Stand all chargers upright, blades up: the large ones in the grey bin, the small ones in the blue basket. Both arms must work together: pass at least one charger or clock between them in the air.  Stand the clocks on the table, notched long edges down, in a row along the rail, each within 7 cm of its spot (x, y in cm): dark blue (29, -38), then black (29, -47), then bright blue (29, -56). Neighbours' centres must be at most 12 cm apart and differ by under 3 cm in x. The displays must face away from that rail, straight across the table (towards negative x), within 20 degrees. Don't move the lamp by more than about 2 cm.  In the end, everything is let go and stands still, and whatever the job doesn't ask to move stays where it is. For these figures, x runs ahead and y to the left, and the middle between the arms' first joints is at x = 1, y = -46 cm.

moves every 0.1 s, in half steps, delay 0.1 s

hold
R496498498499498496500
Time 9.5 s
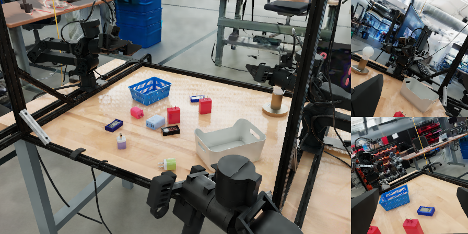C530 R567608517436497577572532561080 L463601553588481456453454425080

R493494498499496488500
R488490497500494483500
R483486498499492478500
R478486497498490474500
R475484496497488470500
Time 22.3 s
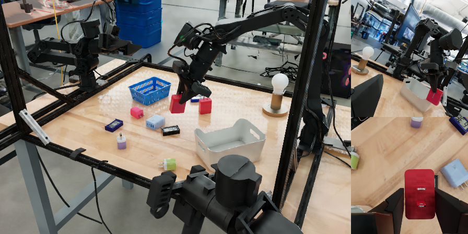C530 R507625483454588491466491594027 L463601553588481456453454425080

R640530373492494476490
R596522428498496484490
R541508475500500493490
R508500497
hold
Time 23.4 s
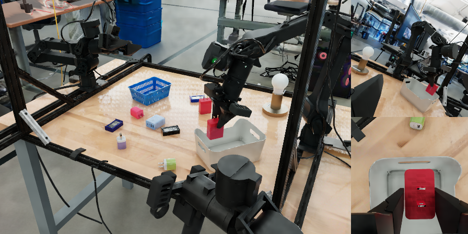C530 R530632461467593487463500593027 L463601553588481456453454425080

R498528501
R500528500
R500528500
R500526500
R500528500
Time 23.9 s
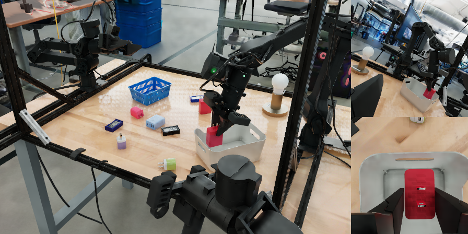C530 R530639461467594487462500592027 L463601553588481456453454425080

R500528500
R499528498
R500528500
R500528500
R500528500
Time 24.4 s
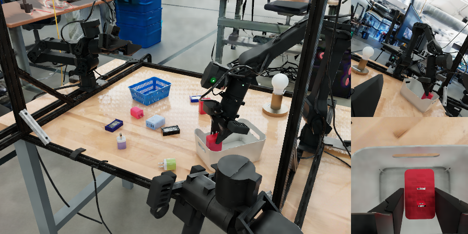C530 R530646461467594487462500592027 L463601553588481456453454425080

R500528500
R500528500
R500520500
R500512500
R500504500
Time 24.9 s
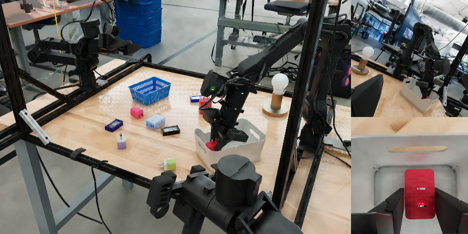C530 R530651461467594486462500592027 L463601553588481456453454425080

hold
R500502500500500500514
R500502500500500500514
R502502499500500500511
R500500500
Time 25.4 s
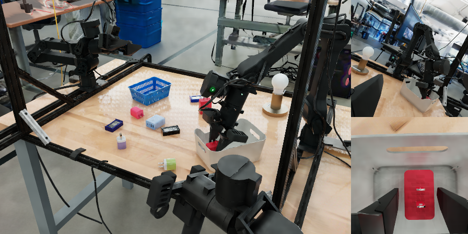C530 R530652461467593486462500592039 L463601553588481456453454425080

hold
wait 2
R503468500
R503434500
R500418500498498501540
R500422497497496500540
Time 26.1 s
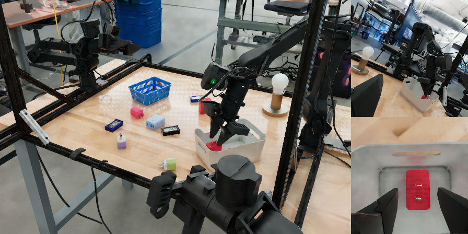C530 R530644461467594486462500592046 L463601553588481456453454425080

R495430496488488501528
R494438495482482503509
R495466496487488502500
R498488497
hold
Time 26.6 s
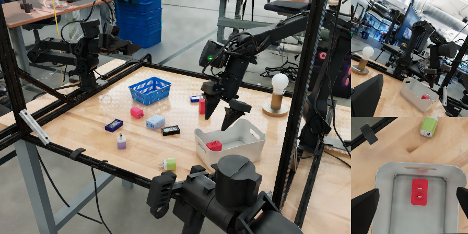C530 R529630460468591475454508588079 L463601553588481456453454425080

hold
hold
R496500501
R484498505497494500500
R464496512493488500500
R446496518487484502500
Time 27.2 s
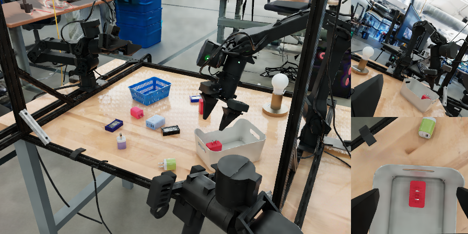C530 R525630461469591472451510587079 L463601553588481456453454425080

R433500527484482505500
R420504540482480509500
R412508553478478514500
R410514570476478518500
R412522583475478524500
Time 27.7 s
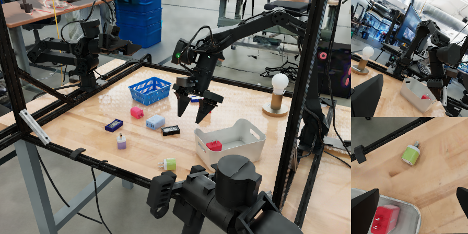C530 R507632470468582453438519576079 L463601553588481456453454425080

R419528595474482529500
R429534605476486535500
R442540613479490536500
R455542613481494539500
R470542607485496536500
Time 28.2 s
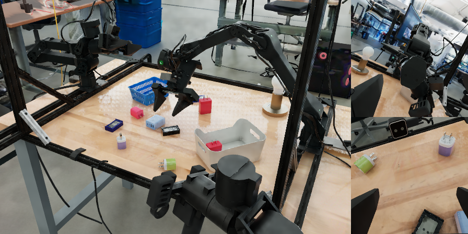C530 R489642499453557432424514564079 L463601553588481456453454425080

R482538596488498534500
R491532582493500530500
R499526558492502523500
R499516536496502515500
R500506513
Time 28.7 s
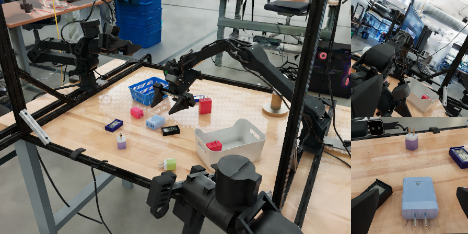C530 R486649516442540429423501564079 L463601553588481456453454425080

hold
hold
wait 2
R496510495500500500492
R497522492500500500492
R494528489499500498495
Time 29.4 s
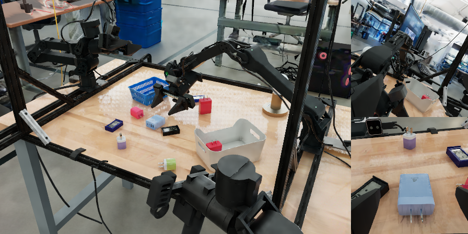C530 R486651517441539429423499564075 L463601553588481456453454425080

R493526490
R491526492
R491528492
R494522492
R496514495
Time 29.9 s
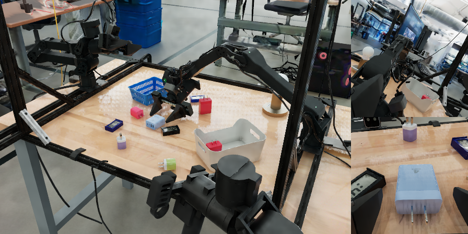C530 R484657514441539429423500564072 L463601553588481456453454425080

R499506498500500500460
R500502500500500500460
R500500500500500500472
R500500500500500500487
R500500500500500500487
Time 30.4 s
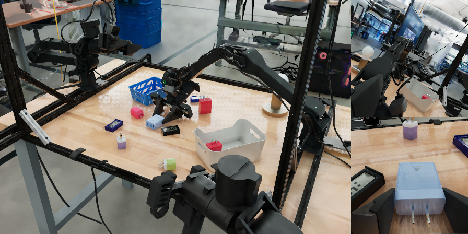C530 R484659513441539429423500564045 L463601553588481456453454425080

R500500500500500500487
R502458499
R503416498
R498408471511496492490
R497424442521494484490
R499432426530494483490
R505432424531496482490
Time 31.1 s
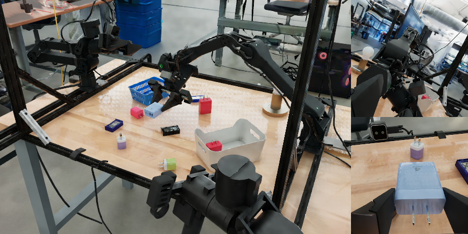C530 R483642506446549431421499561045 L463601553588481456453454425080

R516430428532500483490
R522430429532502486490
R530430430532504489490
R535430434533504491490
R545430439534508495490
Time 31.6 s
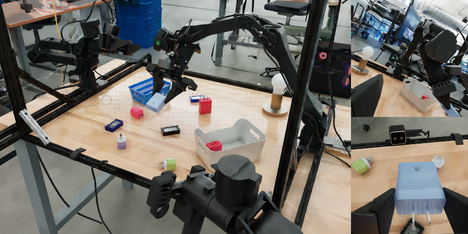C530 R488624488455573449420493560045 L463601553588481456453454425080

R551428445533510498490
R557432450533512501490
R562432456531514502490
R538458474518508504490
R514486492506504501490
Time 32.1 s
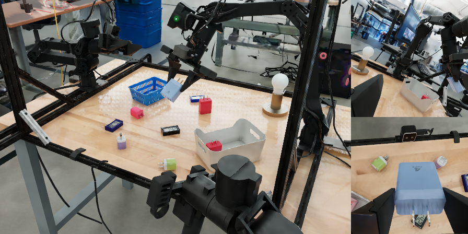C530 R501607475453584474425477562045 L463601553588481456453454425080

hold
hold
hold
hold
R508510497501500494490
R534538489507504480490
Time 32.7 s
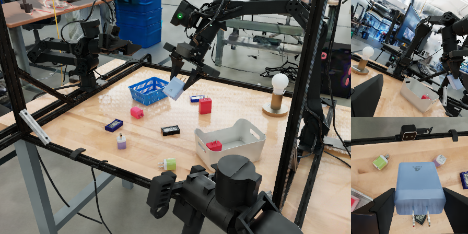C530 R502606475453585476425476562045 L463601553588481456453454425080

R573572481515508459490
R610592478525512444490
R638592484535512434490
R654576495544506435490
R653556511550502440490
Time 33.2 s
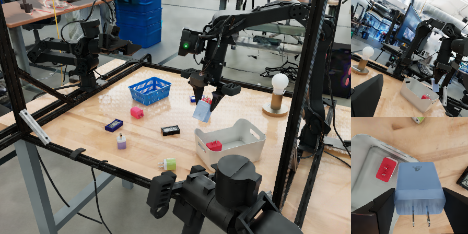C530 R526624471491600497423495564045 L463601553588481456453454425080

R634534522549498449490
R602514524541494462490
R562502516526494478490
R523500508511498492490
R504500502
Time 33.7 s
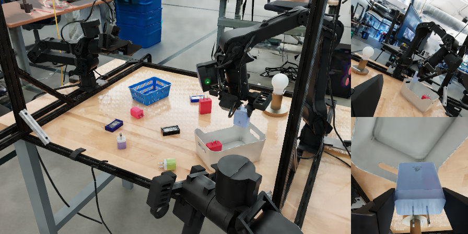C530 R552629474524593529421501561045 L463601553588481456453454425080

hold
hold
hold
hold
R500510500
R500522503498500501490
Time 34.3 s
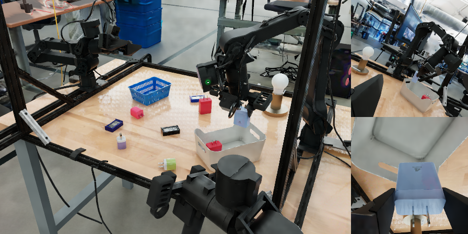C530 R552629475524592530421501561045 L463601553588481456453454425080

R501528502
R500530503497502502490
R498528501
R500528500
R500528500
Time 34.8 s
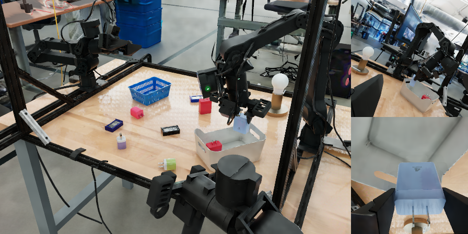C530 R552636475523593528422501562045 L463601553588481456453454425080

R500528500
R499528498
R500528500
R499528498
R500528500
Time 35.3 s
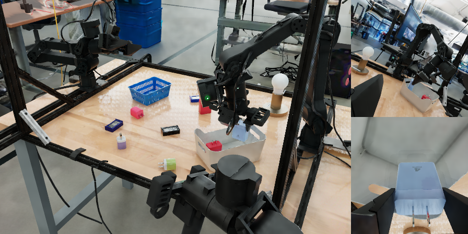C530 R552643475523593528421501562045 L463601553588481456453454425080

R498528501
R500528500
R500528500
R500528500
R499520498
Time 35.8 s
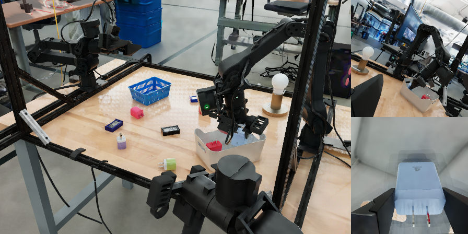C530 R552650475523593528421501562045 L463601553588481456453454425080

R499512498
R500504500
hold
R502500499502500499514
R500500500500500500514
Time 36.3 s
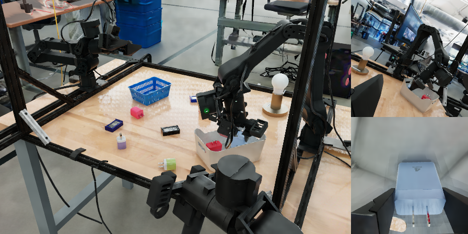C530 R552652475523593528421501562046 L463601553588481456453454425080

R500500500500500500512
hold
hold
hold
hold
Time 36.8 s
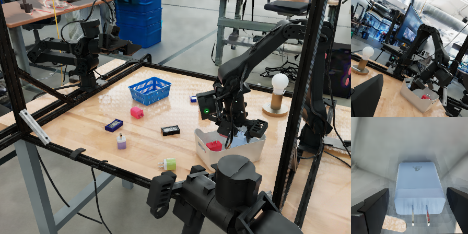C530 R552652475523593528421501562058 L463601553588481456453454425080

R500472500
R500442500
R503426500500498500522
R503428500500500500522
R503458500500500500513
R500486500
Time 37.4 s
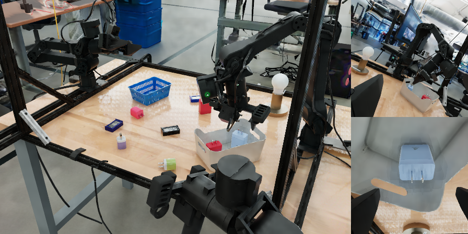C530 R552638475523593528421501562079 L463601553588481456453454425080

hold
hold
hold
hold
R494498505498502501500
R476498515495508504500
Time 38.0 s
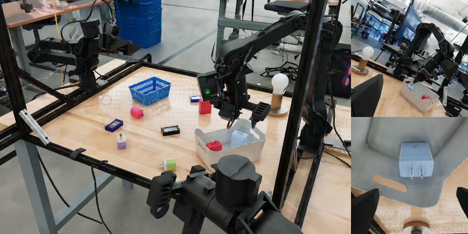C530 R552638475523593528421500562079 L463601553588481456453454425080

R456498535492518506500
R437498557486524508500
R428498581484530512500
R427498607484534515500
R432500630486536518500
